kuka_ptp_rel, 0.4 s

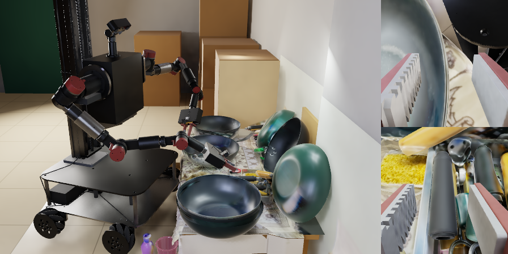R joints 133 -105 -106 -50 3 39 -4, 618 -17 111, 76 33 -56, 41 -91 1, 34. L joints 13 13 28 -110 52 -37 -65, 262 305 113, 1 -68 -73, -92 29 -28, 33. Camera 978 -1620 909, -32 88 -34, 94 34 0

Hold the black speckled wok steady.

R: PTP_REL {A1 9.04, A2 -1.74, A3 -0.06, A4 18.49, A5 2.37, A6 -9.68, A7 -0.32}
R: GRIP(32.7)
L: PTP_REL {A1 3.05, A2 3.99, A3 1.18, A4 4.61, A5 -4.55, A6 2.94, A7 6.02}
L: GRIP(17.0)
